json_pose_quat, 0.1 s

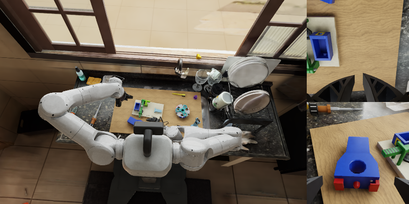R 236 45 62, 38 78 -49, 90 -43 1, 87. L 394 197 157, 28 -5 -96, 11 99 -2, 20. Camera -178 -25 1209, 47 2 -88, 6 -100 1
{"right": {"position": [0.236, 0.045, 0.062], "rotation": [0.265, -0.728, -0.466, -0.427], "gripper": 0.087}, "left": {"position": [0.394, 0.197, 0.157], "rotation": [0.140, 0.054, 0.988, -0.016], "gripper": 0.020}}

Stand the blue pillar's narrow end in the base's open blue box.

{"right": {"position": [0.235, 0.046, 0.057], "rotation": [0.264, -0.729, -0.466, -0.426], "gripper": 0.088}, "left": {"position": [0.395, 0.202, 0.158], "rotation": [0.143, 0.052, 0.988, -0.014]}}
